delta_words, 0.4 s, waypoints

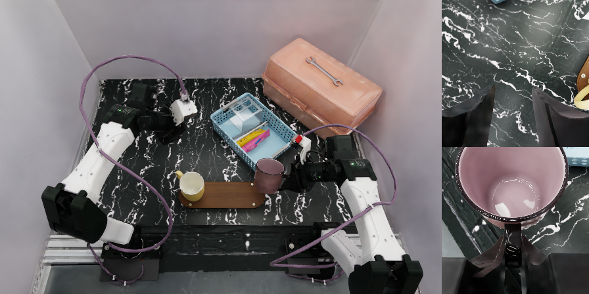R 201 783 331, -74 62 26, 58 40 70, 14. L -146 728 493, 56 72 40, 38 21 -90, 41. Camera 943, 0 86 51, 100 0 0

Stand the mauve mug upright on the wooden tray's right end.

R left 26 down 26 tipaway 22 ccw 17 tipright 1 close 14 L open 1
